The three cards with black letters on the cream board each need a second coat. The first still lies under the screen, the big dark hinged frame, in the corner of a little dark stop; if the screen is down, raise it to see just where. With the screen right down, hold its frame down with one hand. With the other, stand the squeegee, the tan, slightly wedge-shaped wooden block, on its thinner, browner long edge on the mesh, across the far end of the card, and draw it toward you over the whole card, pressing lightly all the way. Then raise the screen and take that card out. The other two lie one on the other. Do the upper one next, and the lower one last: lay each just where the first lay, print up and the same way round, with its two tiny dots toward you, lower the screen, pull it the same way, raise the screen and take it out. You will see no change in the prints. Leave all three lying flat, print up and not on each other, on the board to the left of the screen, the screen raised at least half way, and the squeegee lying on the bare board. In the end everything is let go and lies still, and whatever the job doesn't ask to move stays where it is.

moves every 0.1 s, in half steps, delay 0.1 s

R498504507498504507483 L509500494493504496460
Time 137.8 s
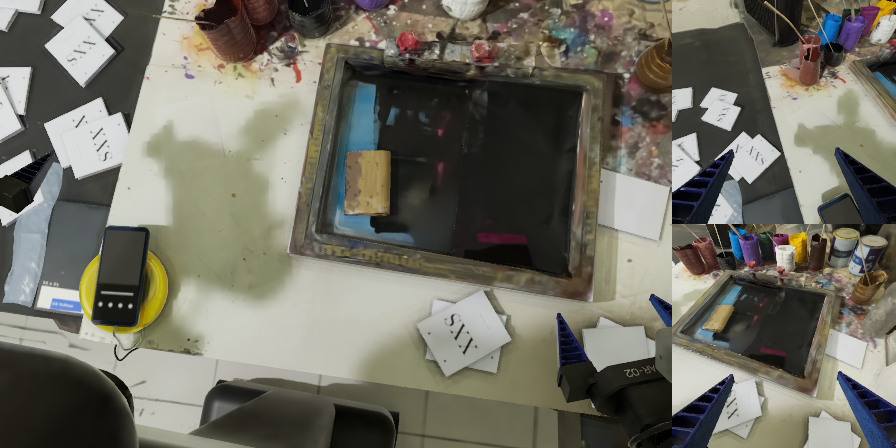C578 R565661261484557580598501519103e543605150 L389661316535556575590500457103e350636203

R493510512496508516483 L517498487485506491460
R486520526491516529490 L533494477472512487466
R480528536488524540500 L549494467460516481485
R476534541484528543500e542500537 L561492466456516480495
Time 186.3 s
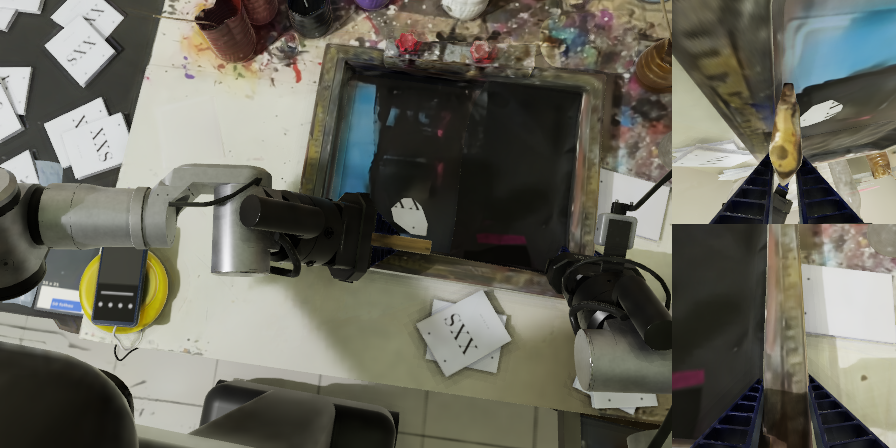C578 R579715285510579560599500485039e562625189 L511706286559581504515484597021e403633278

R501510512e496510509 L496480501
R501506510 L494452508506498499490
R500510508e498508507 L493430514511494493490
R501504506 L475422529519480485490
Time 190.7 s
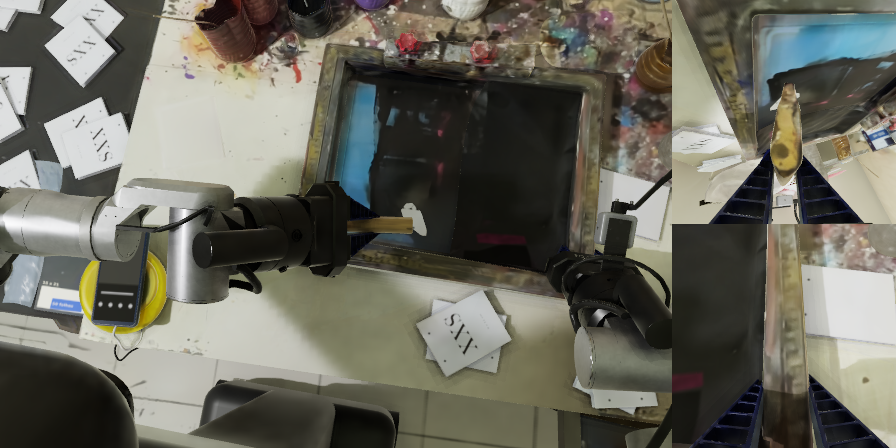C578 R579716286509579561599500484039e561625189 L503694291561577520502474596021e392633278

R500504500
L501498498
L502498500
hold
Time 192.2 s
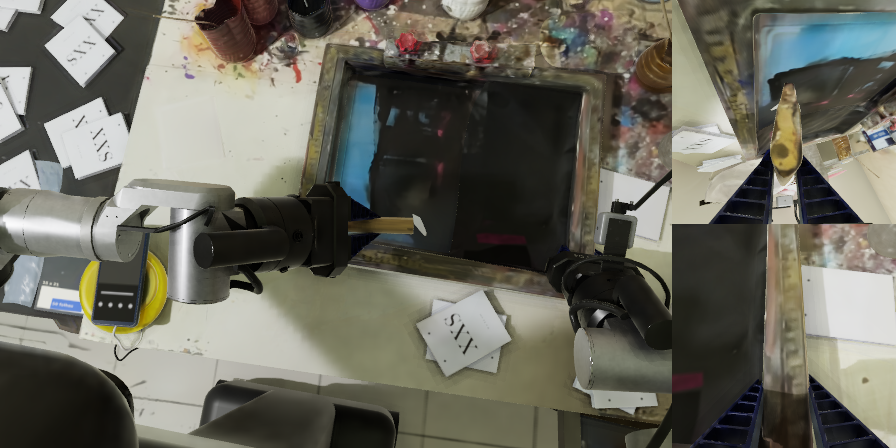C578 R579716286510579561599500484039e561625189 L504693291561577520502473596021e393634278

R501504504 L498502500500500500490
R500500500 L500500500
R500500500
R498500492
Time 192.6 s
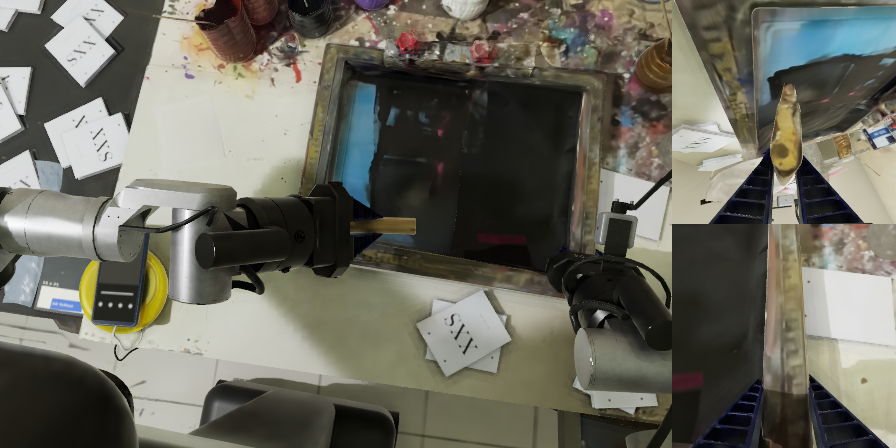C578 R579715286510579561599500485039e561625188 L504693290561577520502473596021e393634278

R498498492
R499498494e501496496
R499502494
R499504494
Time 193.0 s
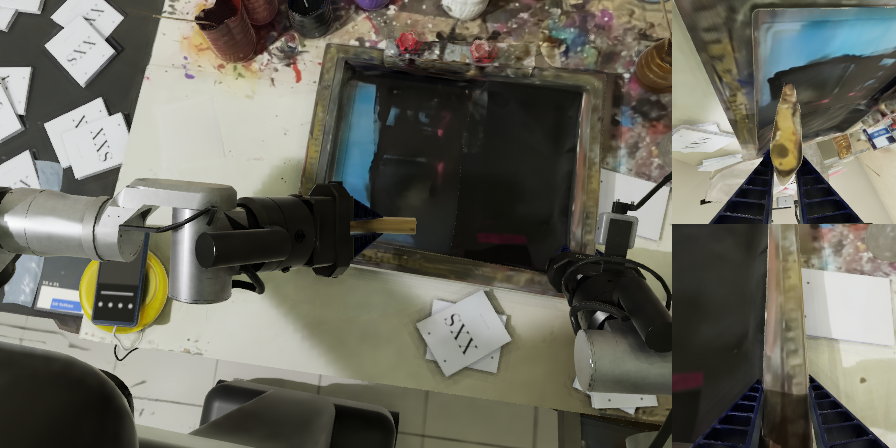C578 R579715286510578561599500485039e561625188 L505693291561577520502473596021e393633278

R499504494
R499504496e500498500
R500504498e500500502
R500504500e499502502
Re498502500
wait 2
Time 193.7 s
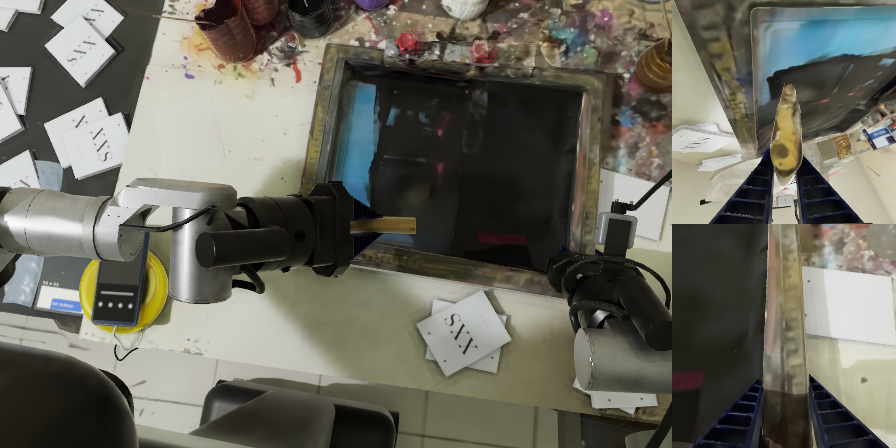C578 R579715286510579561599500485039e561625188 L505693291561577520502473596021e393633278

hold
hold
R500500500500500500514 L487492505504492501490
R500500500500500500509 L474484513507484502490
R502498501502500500505 L447466518505470505490
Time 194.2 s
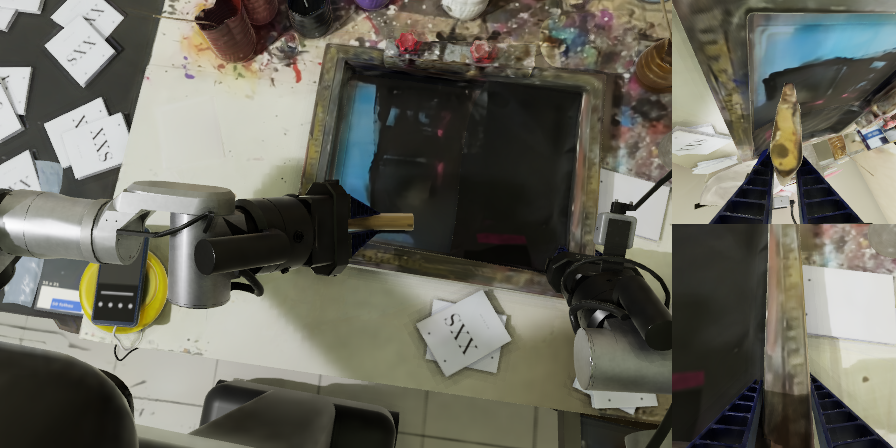C578 R578716286509579561599500485046e561625188 L503692292560577524498471596021e392634278

R502496501 L425452528506458509490
R503494503 L410442529502456514490
R503492505 L402438529496458517490e494506493
R505492505 L398436537488464516490e482496501
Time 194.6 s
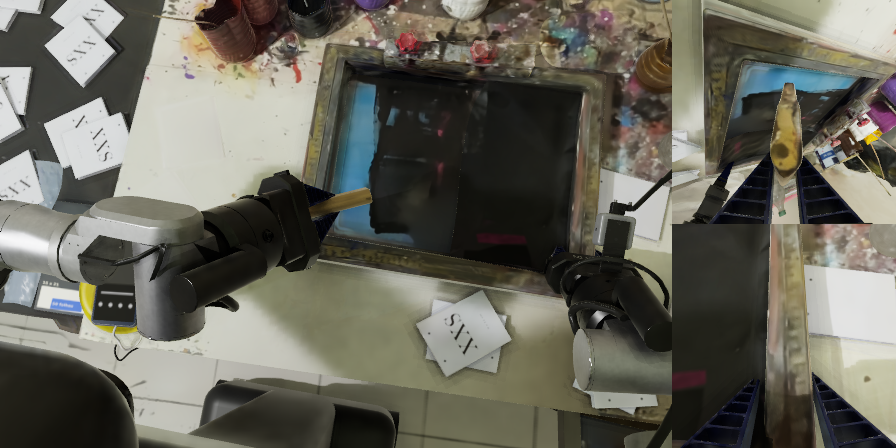C578 R578716286509579561599500485049e561625188 L486683298542581541473468591021e389635276

R506492507 L396444531478472512490
R503494505 L387448544480478509490
R503494505 L387450544480484503490
R503494505 L383460543481490499490
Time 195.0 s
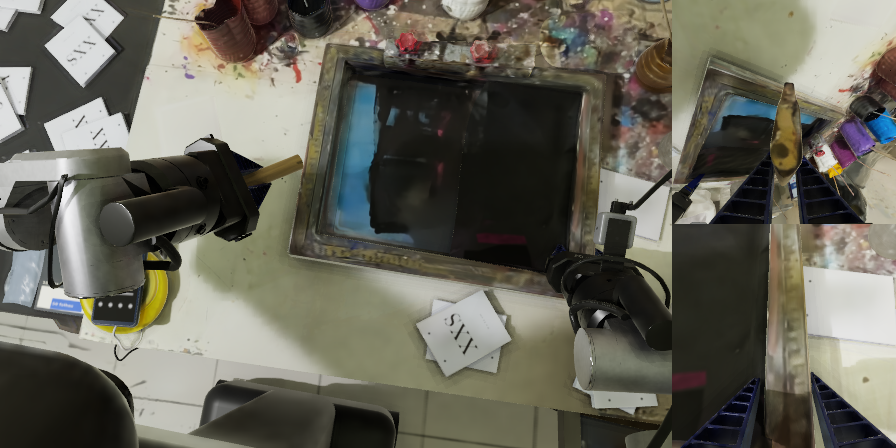C578 R578715286509579561599500485049e561625188 L463672304527590534459479589021e380630277

R503494505 L380468541483494498490
R503496503 L378476540490496494490
L377482542494496491490e384454443
L373492535498496492490e392456425
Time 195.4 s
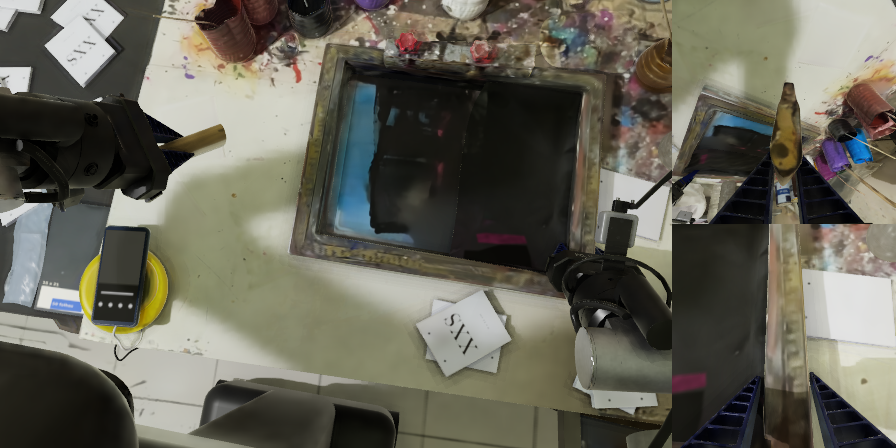C578 R579715286509579561599500485049e561625188 L439666312529592525457490590021e359622272

L373496537504496491490
L372508531508498492490
L368514532511496495490
L369522528515494496490
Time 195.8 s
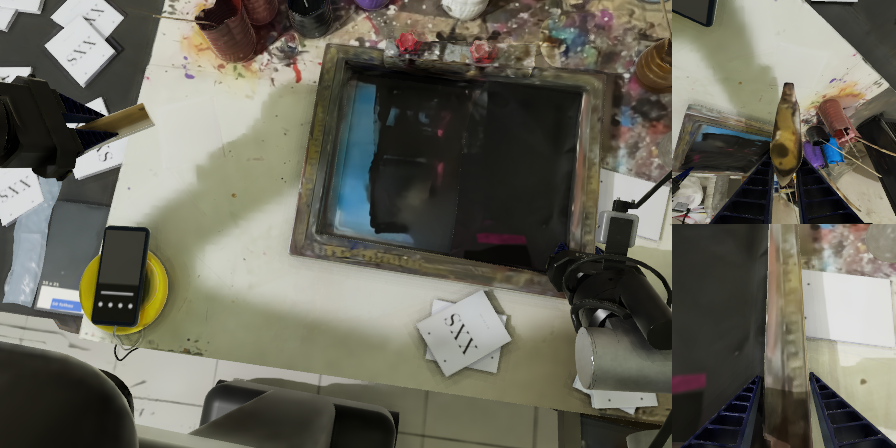C578 R579715286509579561599500485049e561625188 L414665319535589529457489589021e340614254

L369526530520494497490e467502397
L374530524520492497490e484520405
L384528524522490496490
L415524516518492497490
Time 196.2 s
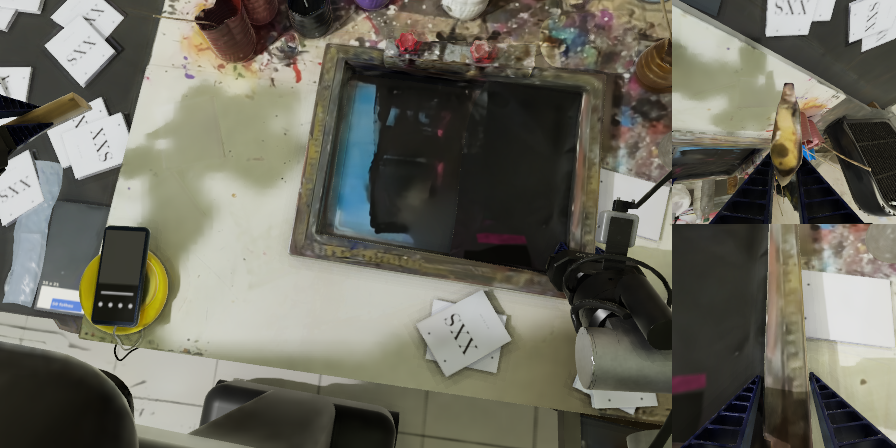C578 R579715286509579561599500485049e561625188 L389670326537582543454476586021e333614236

L442518509512494499490
L472508505
L490502501
hold
